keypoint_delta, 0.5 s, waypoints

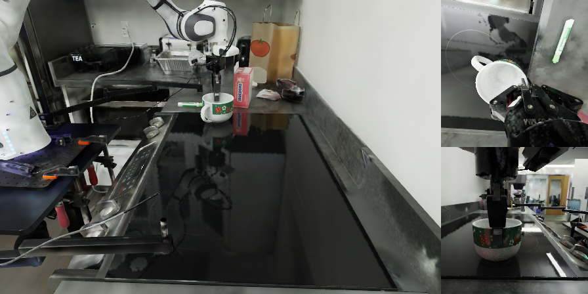R -17 371 1097, 0 100 0, -10 0 100, 5. Camera 445, 0 48 88, 100 0 0

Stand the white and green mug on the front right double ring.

R505462327493500506505500495
